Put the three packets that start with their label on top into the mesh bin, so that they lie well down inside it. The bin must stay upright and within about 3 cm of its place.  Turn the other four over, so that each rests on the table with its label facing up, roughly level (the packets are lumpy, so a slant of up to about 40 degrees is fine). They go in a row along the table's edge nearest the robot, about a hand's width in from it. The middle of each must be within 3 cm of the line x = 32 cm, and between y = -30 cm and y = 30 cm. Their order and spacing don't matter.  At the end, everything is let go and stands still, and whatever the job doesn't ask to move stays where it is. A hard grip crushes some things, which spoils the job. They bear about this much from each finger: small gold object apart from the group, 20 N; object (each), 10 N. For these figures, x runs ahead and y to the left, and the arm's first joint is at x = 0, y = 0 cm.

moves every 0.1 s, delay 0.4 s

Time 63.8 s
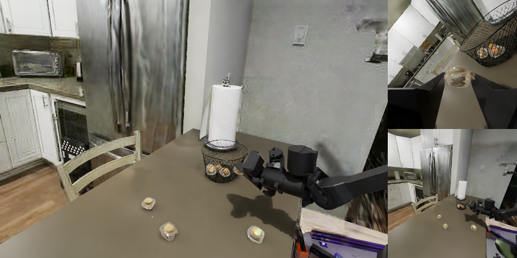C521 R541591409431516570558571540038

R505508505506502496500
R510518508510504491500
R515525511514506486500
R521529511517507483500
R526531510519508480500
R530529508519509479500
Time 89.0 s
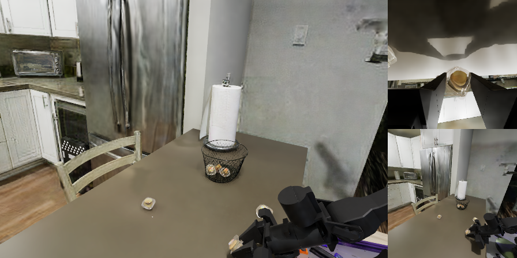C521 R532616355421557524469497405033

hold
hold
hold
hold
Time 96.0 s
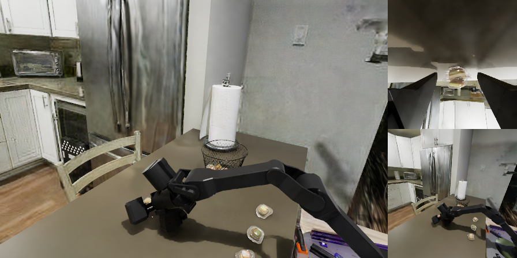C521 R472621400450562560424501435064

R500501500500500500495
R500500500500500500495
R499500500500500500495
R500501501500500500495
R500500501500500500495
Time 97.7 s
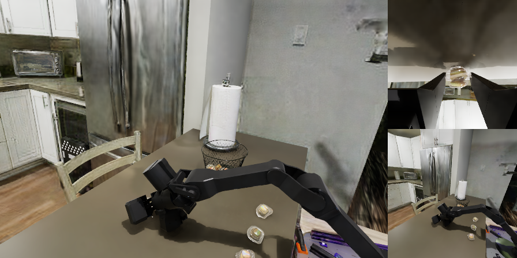C521 R472620400449562560424500435036

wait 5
R502499502498502502500
R505497504496504505500
R509496507493506507500
R511495509491507509500
R513494511490509511500
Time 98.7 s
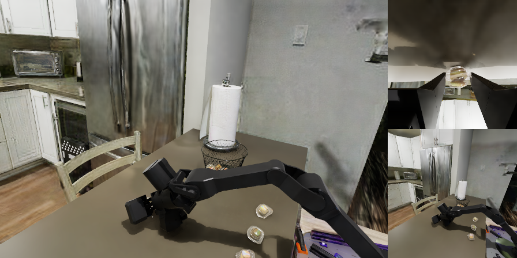C521 R472620400449562560423500436036

R515493511488510512500
R517492511486512514500
R520491513485513515500
R522492512484514516500
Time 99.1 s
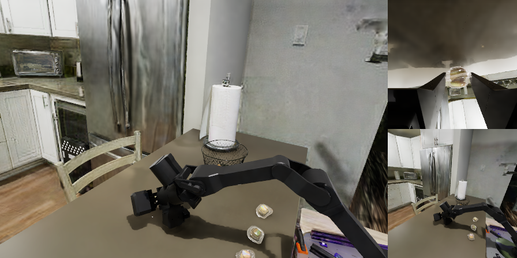C521 R476618404448562559418483445036

R524492512483514517500
R526493511482515518500
R527493511481516518500
R528493510480517519500
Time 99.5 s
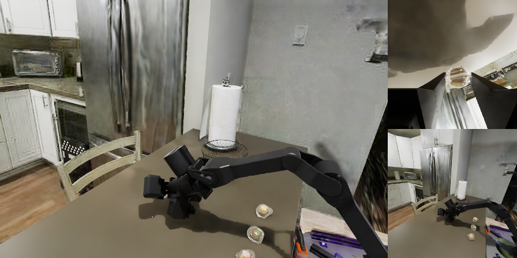C521 R484615409446563556416457467036

R530493509480516519500
R530494506480516519500
R530494505480516519500
R530494504480516518500
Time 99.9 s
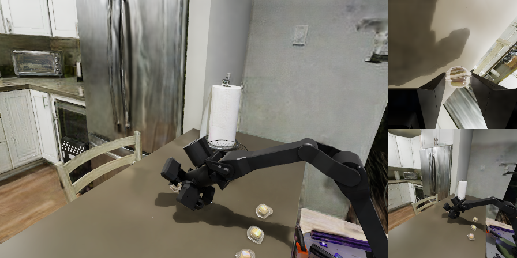C521 R495611414443562554426433500036

R530495503480515518500
R529496501480515517500
R527498500481514517500
R526498498482513516500
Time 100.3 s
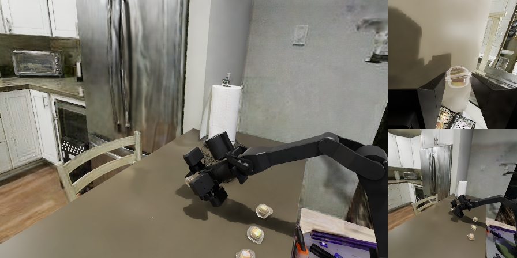C521 R507609416439561551450421535036

R525498498483512515500
R522499497485511513500
R520500497486510511500
R517500497488509510500
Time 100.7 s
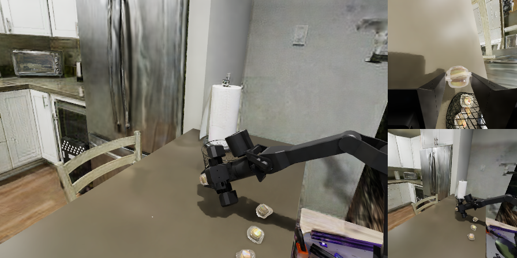C521 R517607416436559549476424560036

R514500497490507509500
R511500497492506507500
R508500498494504505500
R505501498496502503500
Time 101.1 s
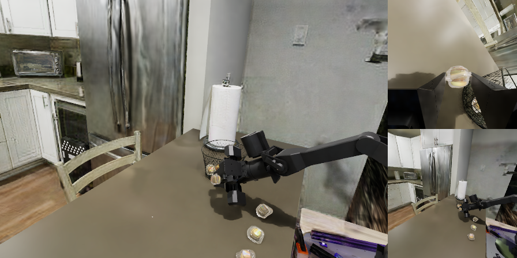C521 R527606415433557548502437578036

R502500500
hold
hold
hold
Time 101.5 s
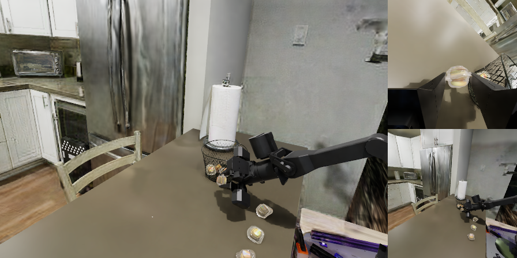C521 R530606414432556547512445583036

hold
R503502501499501501500
R511502506496505506500
R522506511493510511500
R533509515490515516500
R541510516488517520500
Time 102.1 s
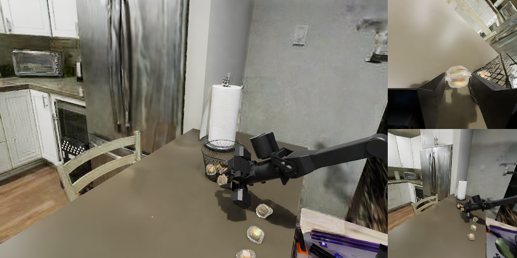C521 R531606414432556547513445583036

R547509513487518523500
R550509509487517524500
R549507503488516524500
R545506498489514523500
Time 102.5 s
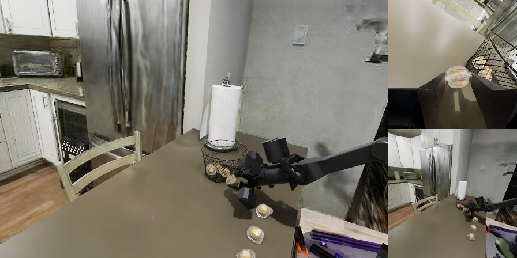C521 R543609420431548554539461584036

R538504495491512520500
R529503495493509515500
R517502495496505508500
R506500498499501503500
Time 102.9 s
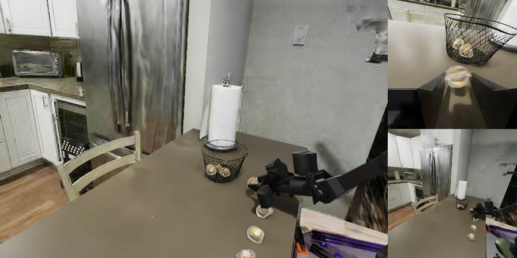C521 R562612422431534564566493575036

R501500499
hold
hold
hold
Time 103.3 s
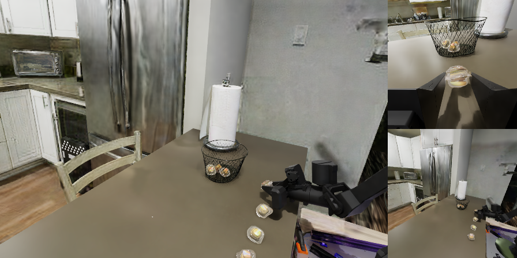C521 R570613420433529568573507568036

hold
R500502500
R501504500
R500504500
R500505500
R500504500
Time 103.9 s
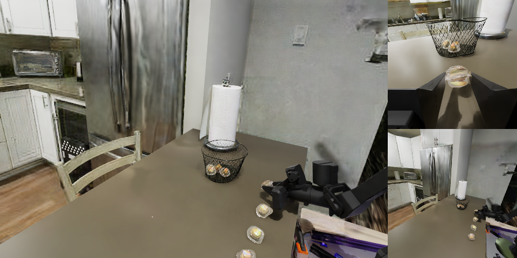C521 R570613420432528568572507569036

R500504500
R499503500
R499501500500500500529
R500501500500500500529
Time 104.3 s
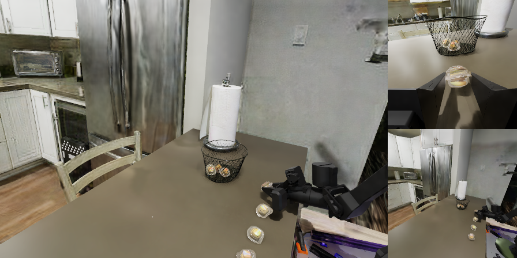C521 R570614420432528568572507569036

R500501500500500500517
hold
hold
hold
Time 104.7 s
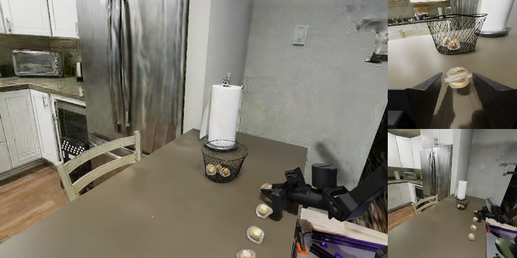C521 R570615420432528568572507569067

hold
hold
hold
hold
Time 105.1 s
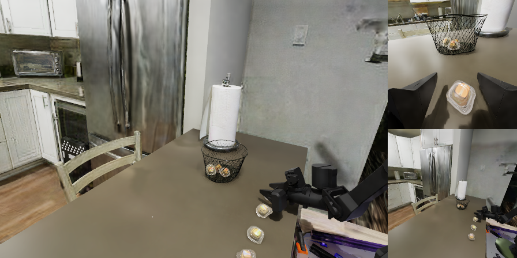C521 R570615420432528568572507569063

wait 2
R501495499
R502481498503501501500
R504464497506502501500
R506456494507503502500
R506459492506502502500
R504472493504501501500
R502486497
R501496499
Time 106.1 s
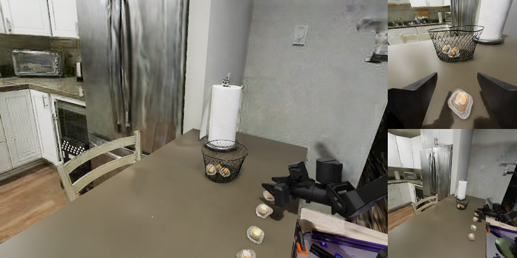C521 R572604418433523571573504568063

hold
hold
hold
hold
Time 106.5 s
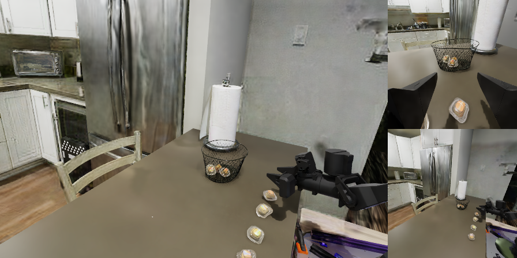C521 R573597417434520572574502567063

hold
hold
hold
hold
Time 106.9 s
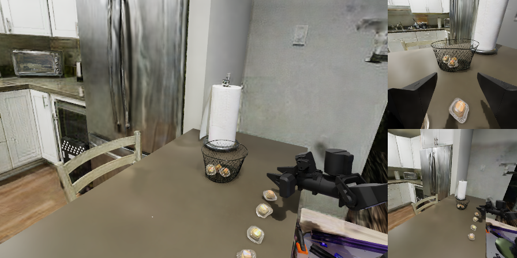C521 R573597417434520572574502567063

hold
hold
hold
hold
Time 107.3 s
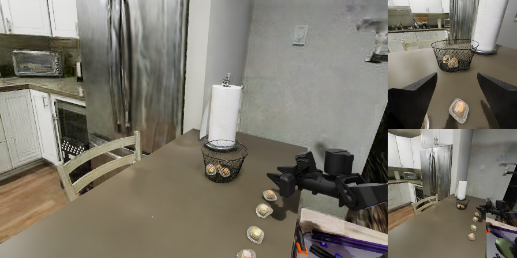C521 R573597417434520572574502567063

hold
hold
hold
hold
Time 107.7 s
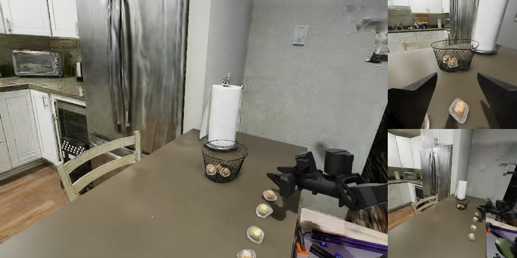C521 R573597417434520572574502567063

done
